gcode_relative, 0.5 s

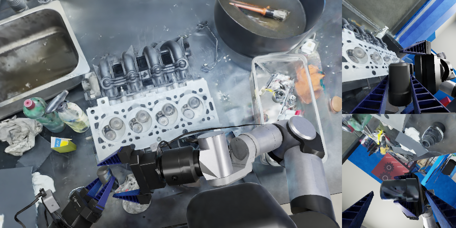R 233 216 278, 11 93 -34, -75 -15 -64, 102. L 242 218 273, 71 -70 7, -52 -45 72, 39. Camera 140 71 1034, 30 -6 -95, -20 -98 0

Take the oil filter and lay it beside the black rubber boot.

T1 G91 G1 X-0.1 Y0.2 Z-0.6 A0.0 B0.0 C0.0 S103.2
T2 G91 G1 X8.6 Y8.1 Z-7.8 A2.4 B0.8 C1.5 S23.9
